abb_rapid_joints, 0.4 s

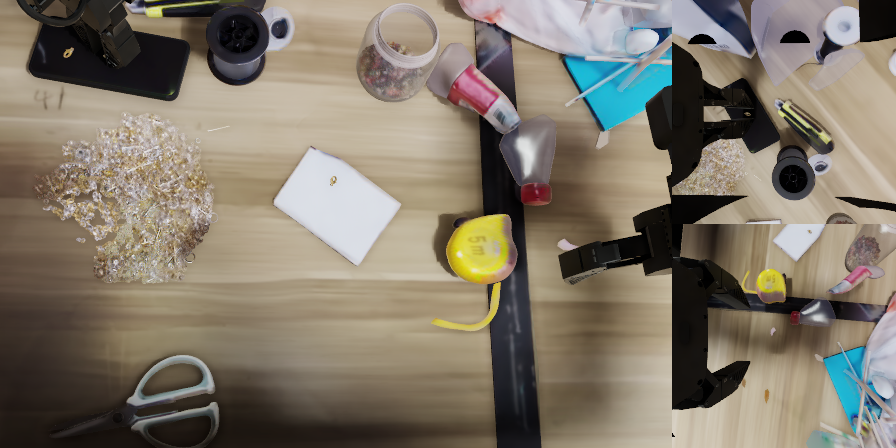R joints -77 -91 87 -110 -136 68 -47, 292 -420 71, -2 1 -100, 9 -100 -1, 100. L joints -94 9 -114 -46 90 72 -16, 550 112 27, 0 0 -100, -66 -75 0, 19. Camera 155 -5 861, 23 -15 -96, -3 -99 14
T_ROB_R: MoveAbsJ [-77.2,-91.0,87.0,-110.2,-136.3,68.2,-46.9], vmax, fine, tool0;
T_ROB_R: g_MoveTo 100.4;
T_ROB_L: MoveAbsJ [-94.4,8.6,-113.6,-45.6,90.2,71.8,-15.9], vmax, fine, tool0;
T_ROB_L: g_MoveTo 19.5;

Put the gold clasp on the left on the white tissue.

T_ROB_L: MoveAbsJ [-94.1,8.6,-113.6,-45.5,90.2,71.7,-16.0], vmax, fine, tool0;
T_ROB_L: g_MoveTo 14.3;
